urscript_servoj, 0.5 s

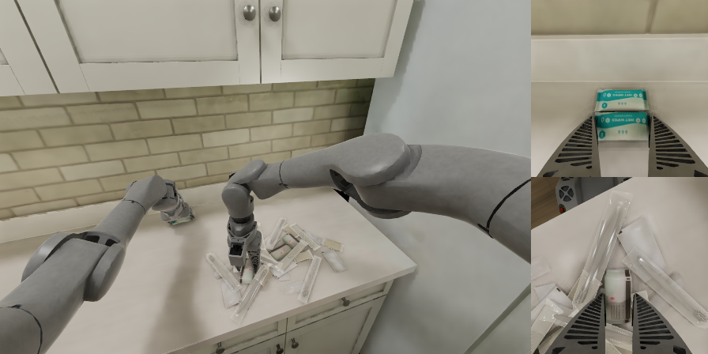R joints 39 9 -125 -51 5 24 58, 524 91 19, 7 -1 -100, 12 99 0, 46. L joints 5 22 16 -47 -46 50 24, 777 403 17, 58 19 -79, 32 -95 1, 88. Base. Camera 53 22 651, 86 1 -50, 1 -100 -1
servoj([0.6800, 0.1512, -2.1785, -0.8869, 0.0814, 0.4102, 1.0206]) # right
rq_move(158) # right
servoj([0.0804, 0.3786, 0.2805, -0.8215, -0.7957, 0.8686, 0.4182]) # left
rq_move(68) # left
set_base([0.000, 0.000, 0.0000])

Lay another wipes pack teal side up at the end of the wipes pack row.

servoj([0.6796, 0.1518, -2.1785, -0.8858, 0.0767, 0.4106, 1.0176]) # right
rq_move(167) # right
rq_move(8) # left
set_base([0.000, 0.000, 0.0002])
